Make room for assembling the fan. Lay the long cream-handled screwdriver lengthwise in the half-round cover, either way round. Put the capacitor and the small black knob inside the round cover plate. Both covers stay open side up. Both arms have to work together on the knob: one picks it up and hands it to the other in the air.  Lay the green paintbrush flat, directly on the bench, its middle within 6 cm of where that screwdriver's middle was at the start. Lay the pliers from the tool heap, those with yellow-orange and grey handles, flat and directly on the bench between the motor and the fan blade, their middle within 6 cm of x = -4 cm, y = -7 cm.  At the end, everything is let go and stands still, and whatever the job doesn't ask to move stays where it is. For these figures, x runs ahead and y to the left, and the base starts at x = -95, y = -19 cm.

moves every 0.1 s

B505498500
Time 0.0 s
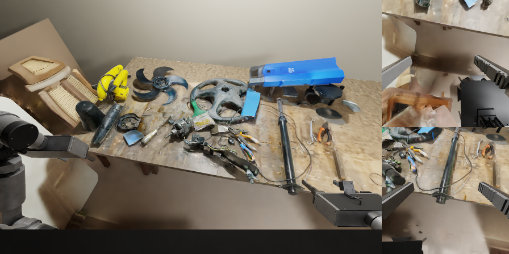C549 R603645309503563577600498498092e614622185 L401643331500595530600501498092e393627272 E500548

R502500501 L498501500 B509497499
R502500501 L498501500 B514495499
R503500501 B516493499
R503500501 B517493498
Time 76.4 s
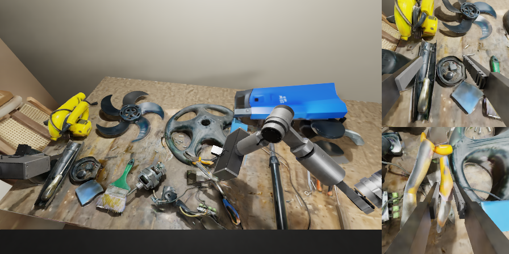C548 R518656341462589525540491591019e605613294 L376636340503570571600500496060e380631236 E500548

B506517516
B506517516
B507517516
B507517516
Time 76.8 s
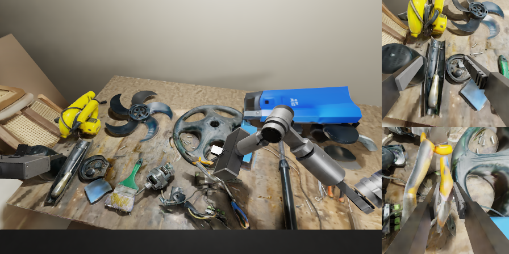C549 R520656339463589526541491591019e606613289 L378636340504570571600500494060e380631235 E500548

B507517516
B506517516
B506517516
B506517516
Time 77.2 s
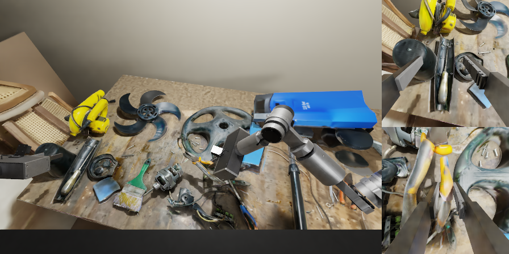C549 R519657338462589525540491591019e606614290 L377638337503570571600500496060e381632232 E500548

B506517516
B506517516
B506517516
B507517516
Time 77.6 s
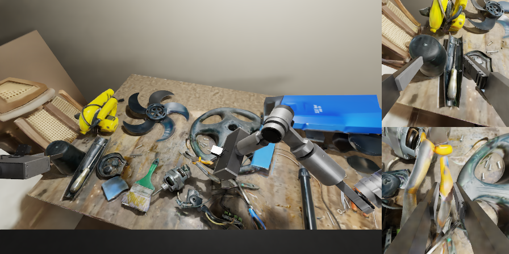C549 R518656341462589525539491592019e606613294 L376637339502570571600500497060e380631235 E500548

B507518516
B507518516
B506518516
B506517516
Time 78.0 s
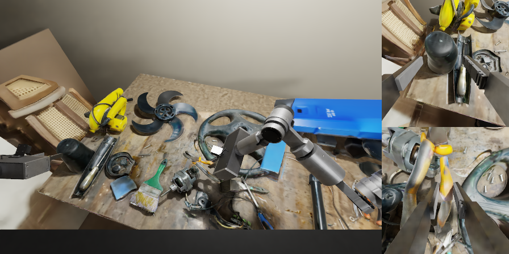C548 R514656343462589525540491591019e601613296 L372637342503570571600500496060e376631237 E500548

B506517516
B506517516
B507517516
B507517516
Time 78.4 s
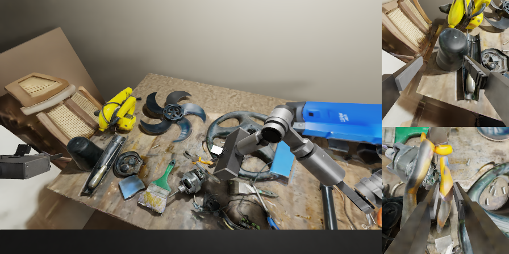C548 R516653342462589525540491591019e604610294 L374633340503570571600500496060e378628236 E500548

B507517516
B506517516
B506517516
B505513511
